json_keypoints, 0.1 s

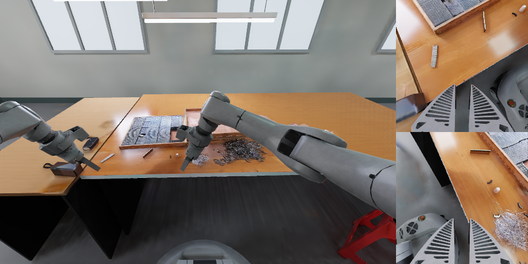R 436 87 80, 14 36 -92, 93 -38 0, 31. L 431 515 80, 32 -19 -93, -51 -86 0, 31. Base. Camera -117 25 630, 84 0 -54, 0 -100 0
{"right": {"points": [419.0, 44.5, 190.7, 412.3, 96.9, 79.9, 460.0, 77.5, 79.8]}, "left": {"points": [393.1, 537.1, 191.8, 418.2, 492.8, 80.2, 444.2, 536.4, 80.3]}, "base": [0.0, 0.0, 0.000]}

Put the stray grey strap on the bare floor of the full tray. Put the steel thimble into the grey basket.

{"right": {"points": [419.0, 44.4, 190.6, 412.1, 96.8, 79.8, 460.3, 77.2, 79.8]}, "left": {"points": [393.1, 536.9, 192.0, 418.1, 492.4, 80.4, 444.3, 536.4, 80.5]}, "base": [9.8, 0.7, 0.002]}
